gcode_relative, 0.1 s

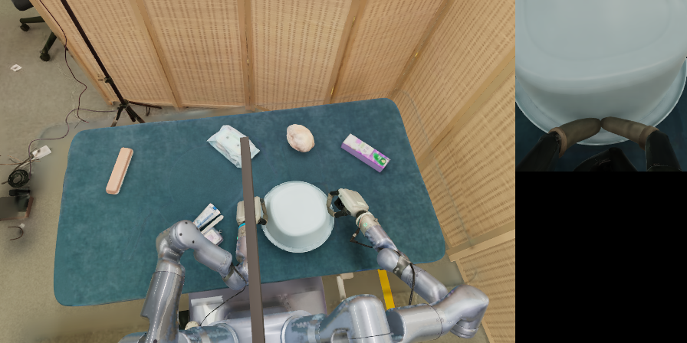R 384 -273 89, 1 64 -77, 100 0 1, 0, tips 7 103 104, -4 109 139, -13 81 90, -30 76 87, -48 78 84. L 384 -57 91, 4 -64 -77, 100 5 1, 0, tips 2 98 106, 22 107 135, 29 76 97, 41 77 77, 57 76 69. Camera 19 -9 1231, 42 -3 -91, -9 -100 -1

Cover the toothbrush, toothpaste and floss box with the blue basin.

T1 G91 G1 X-0.4 Y-0.3 Z-0.6 A0.0 B0.0 C-0.3 S0.0
T2 G91 G1 X-0.8 Y-0.3 Z0.0 A0.0 B0.0 C0.0 S0.0
